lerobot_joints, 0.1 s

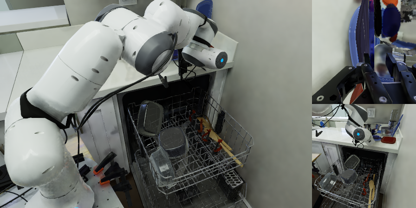R joints -6 47 23 -82 76 129 -29, 760 327 66, 23 92 -30, 9 29 95, 31. Camera 50 -420 547, 45 63 -64, 81 -59 -1
{"j1.pos": -6.0, "j2.pos": 47.3, "j3.pos": 22.9, "j4.pos": -81.7, "j5.pos": 75.7, "j6.pos": 128.9, "j7.pos": -29.3, "grip.pos": 35}

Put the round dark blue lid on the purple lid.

{"j1.pos": 1.2, "j2.pos": 43.6, "j3.pos": 16.7, "j4.pos": -80.6, "j5.pos": 64.0, "j6.pos": 134.5, "j7.pos": -15.8, "grip.pos": 47}
